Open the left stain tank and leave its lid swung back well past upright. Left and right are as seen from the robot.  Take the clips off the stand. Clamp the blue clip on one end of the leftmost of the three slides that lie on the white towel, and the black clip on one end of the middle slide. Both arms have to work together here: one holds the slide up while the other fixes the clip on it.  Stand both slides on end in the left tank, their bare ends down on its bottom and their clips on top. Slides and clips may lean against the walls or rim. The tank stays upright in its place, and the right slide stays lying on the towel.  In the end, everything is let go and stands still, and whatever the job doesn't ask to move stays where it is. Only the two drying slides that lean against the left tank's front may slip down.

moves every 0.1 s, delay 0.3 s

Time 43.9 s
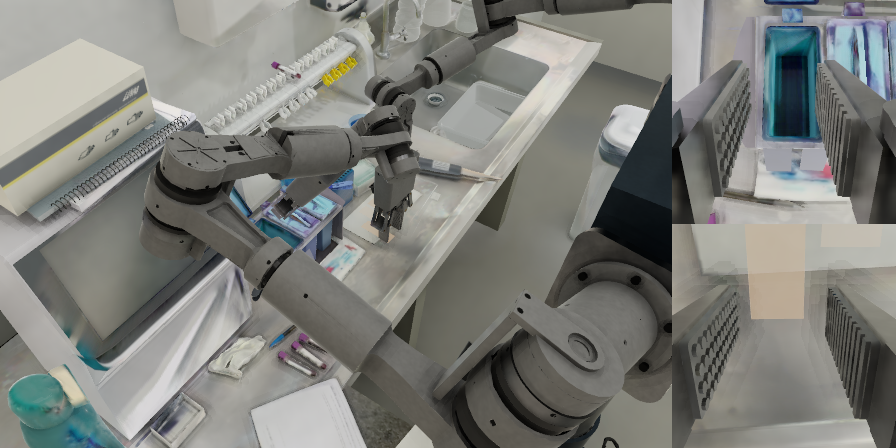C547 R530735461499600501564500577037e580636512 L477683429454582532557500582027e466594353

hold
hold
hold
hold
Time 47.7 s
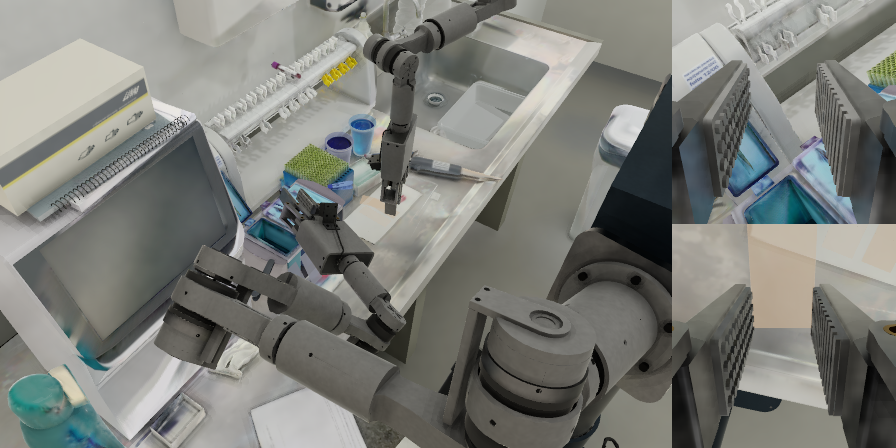C547 R530713460500600500533500594025e577623514 L479685440451509586579545540027e466633350

R499486500500492500500 L499502501502505507500
R498490500500494501500 L500502501502503505500
R498490499500493501500 L500502501502504506500
R499488498500489500500 L503501502503507508500
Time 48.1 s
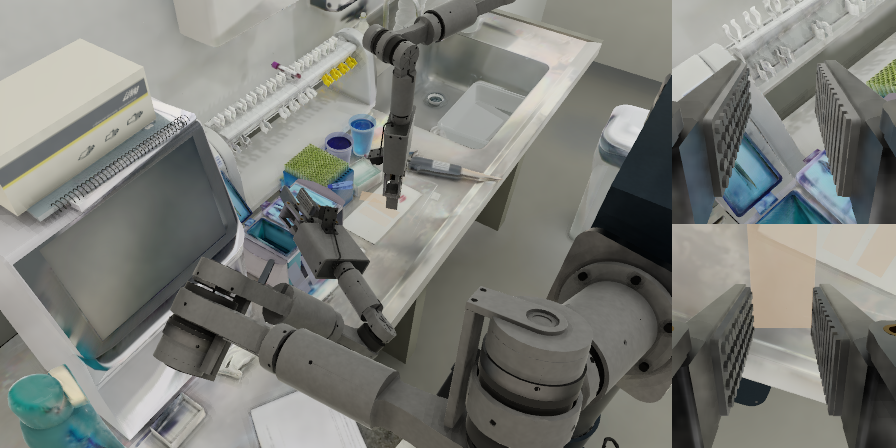C547 R530708460501600500521500598025e577620514 L480685442457501590577552537027e466635348

R498487498500488500500 L502502502503506509500
R497488496500486500500 L504502501503508512500
R496489495500484500500 L507502500503510514500
R495491495500484500500 L510502498502510514500
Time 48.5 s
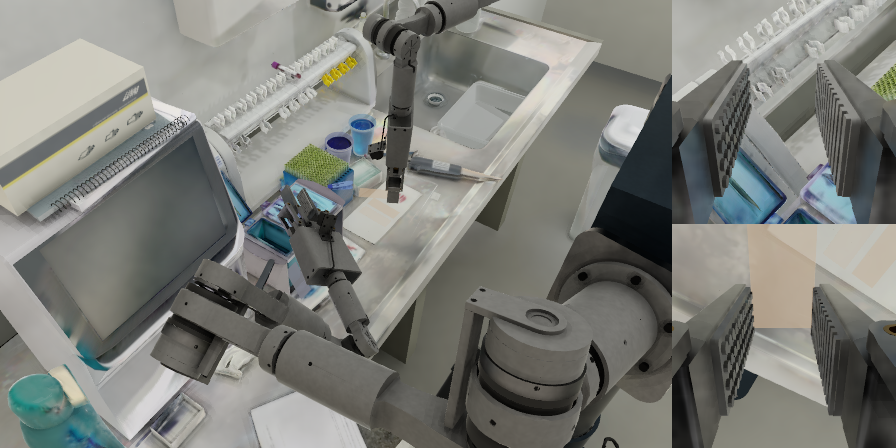C547 R529703459500600500508500600025e576617514 L480686442463494593574558534027e466636348

R495492494500483500500 L512502496501510514500
R496493494500485500500 L512502495500509513500
R496494495500487501500 L512501495499508512500
R497495496500489500500 L510501495499507510500
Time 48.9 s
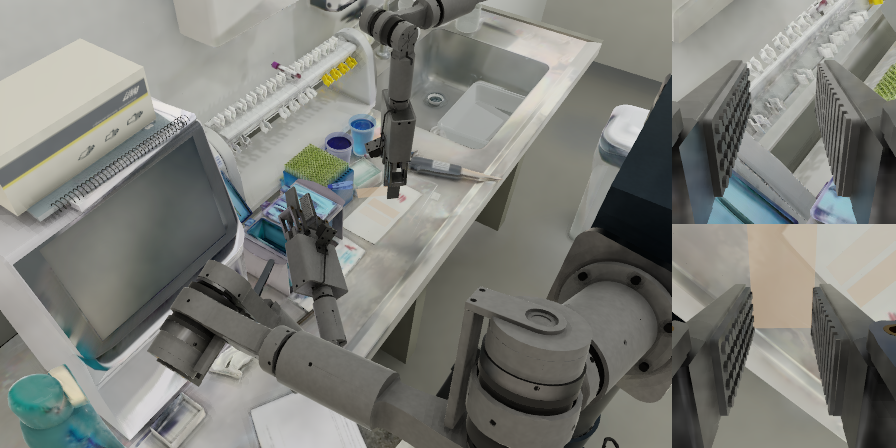C547 R527699457500600500479500598025e575614512 L484687441481484597564573525027e466637349

R498496496500490500500 L510501495500506509500
R497495496500488500500 L511501494499507510500
R497495496500488500500 L512501495499507510500
R497495496500489500500 L512500495500506510500
